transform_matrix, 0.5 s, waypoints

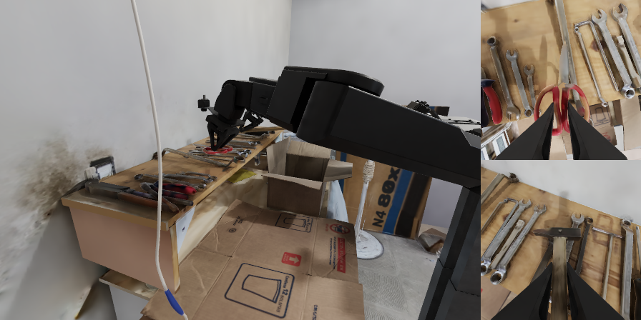R 658 -122 345, 64 27 -72, 42 -91 3, 22. L 606 193 353, 42 -7 -91, -19 -98 -1, 22. Camera 288 771 529, 37 -87 -32, -92 -39 0
right matrix: 0.643 0.422 0.639 0.658 0.325 -0.906 0.272 -0.122 0.694 0.033 -0.719 0.345; gripper: 0.022
left matrix: 0.889 -0.193 0.415 0.606 -0.178 -0.981 -0.074 0.193 0.422 -0.008 -0.907 0.353; gripper: 0.022

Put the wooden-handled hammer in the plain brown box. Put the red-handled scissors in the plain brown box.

right matrix: 0.425 0.811 0.402 0.528 0.632 -0.584 0.510 -0.186 0.648 0.037 -0.761 0.348; gripper: 0.000
left matrix: 0.866 -0.302 0.398 0.580 -0.276 -0.953 -0.122 0.164 0.416 -0.005 -0.909 0.355; gripper: 0.000
